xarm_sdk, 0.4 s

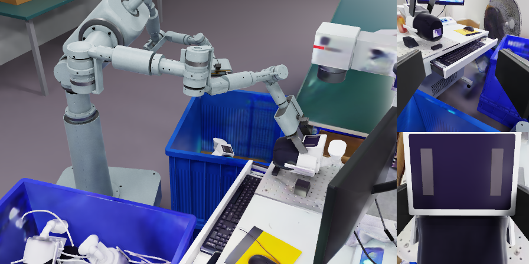R 773 -254 703, 55 -15 -82, -29 -96 -2, 88. L 427 131 724, 30 -93 -19, -95 -32 7, 73. Camera 515 -1621 1666, -9 82 -56, 99 11 0
right.set_servo_cartesian([773.4, -254.2, 703.2, -178.8, -34.6, -17.3])
right.set_gripper_position(848)
left.set_servo_cartesian([427.3, 130.8, 723.6, 159.4, -78.1, -51.3])
left.set_gripper_position(706)

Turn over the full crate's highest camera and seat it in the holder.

right.set_servo_cartesian([788.2, -263.7, 672.5, -178.6, -35.1, -18.4])
right.set_gripper_position(576)
left.set_gripper_position(701)
